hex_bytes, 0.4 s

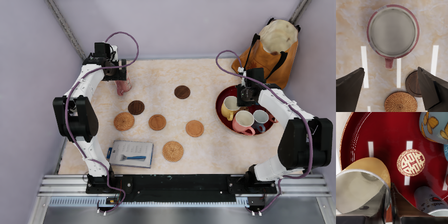R 316 763 464, 0 87 50, 100 0 -1, 6. L -291 713 600, -3 80 60, 100 3 0, 86. Camera 855, -3 87 49, 100 4 0

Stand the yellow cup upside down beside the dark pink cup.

800800800800800800FFF8067F27EC80E8057EC002
